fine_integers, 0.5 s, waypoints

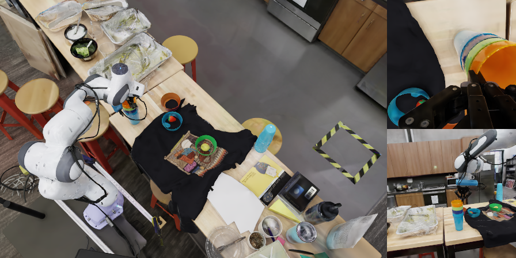R 419 197 229, 4 12 -99, 29 95 12, 3. Camera 19 -553 1449, 36 29 -89, 64 -77 1
41904,19711,22872,4529,30842,1910,327

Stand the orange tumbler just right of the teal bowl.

42304,18544,36757,4513,30889,1920,28
